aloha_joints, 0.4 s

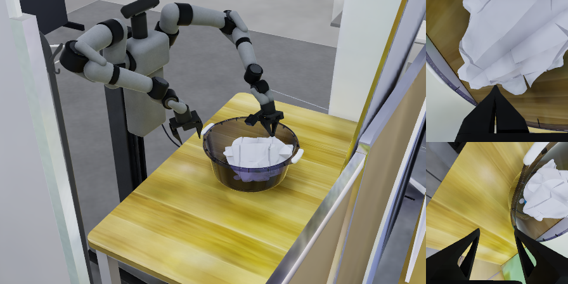R joints -89 73 -99 -132 -15 3 -51, 298 -122 221, 14 16 -98, 64 74 21, 66. L joints -63 52 -74 -103 -11 23 -48, 494 163 155, 30 -9 -95, -89 32 -31, 0. Camera 1215 -1346 1250, -46 69 -56, 83 55 0
[-1.094, 0.913, -1.287, -1.792, -0.196, 0.398, -0.845, 0.00, -1.556, 1.266, -1.732, -2.305, -0.263, 0.048, -0.882, 0.73]

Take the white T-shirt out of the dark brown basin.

[-1.090, 0.911, -1.287, -1.784, -0.188, 0.387, -0.850, 0.00, -1.556, 1.266, -1.732, -2.305, -0.263, 0.048, -0.882, 0.75]
